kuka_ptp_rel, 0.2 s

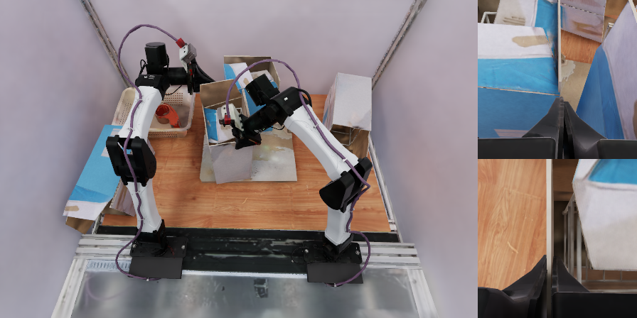R joints 40 109 122 -74 -40 -54, 266 30 287, -14 73 -67, 97 22 4, 3. L joints -4 117 118 -24 75 21, 484 117 343, 19 -98 -11, -98 -19 5, 0. Camera -175 -3 952, 51 3 -86, 3 -100 -2

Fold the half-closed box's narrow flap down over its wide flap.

R: GRIP(0.0)
L: PTP_REL {A1 0.02, A2 0.01, A3 0.16, A4 -0.27, A5 0.15, A6 0.47}
